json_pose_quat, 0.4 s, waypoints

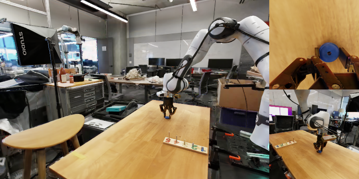R 542 -167 17, 0 1 -100, -98 18 0, 37. Camera 253 824 443, 50 -84 -20, -86 -51 0
{"arm": {"position": [0.542, -0.167, 0.017], "rotation": [0.005, -0.641, 0.768, 0.003], "gripper": 0.037}}

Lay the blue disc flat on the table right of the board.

{"arm": {"position": [0.544, -0.168, 0.016], "rotation": [0.003, -0.639, 0.769, -0.001], "gripper": 0.000}}
